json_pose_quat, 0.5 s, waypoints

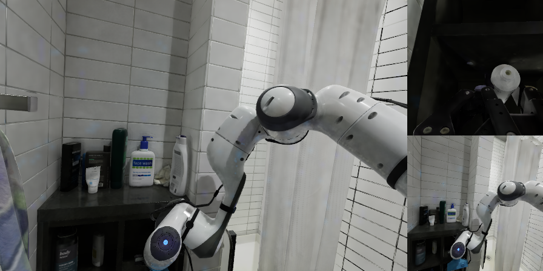R 618 284 60, 70 -21 -68, 27 96 -1, 27. Camera -16 533 585, 84 -54 -9, -53 -84 9
{"arm": {"position": [0.618, 0.284, 0.060], "rotation": [0.392, 0.123, 0.910, -0.060], "gripper": 0.027}}

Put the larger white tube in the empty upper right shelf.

{"arm": {"position": [0.641, 0.289, 0.026], "rotation": [0.393, 0.108, 0.912, -0.047], "gripper": 0.000}}
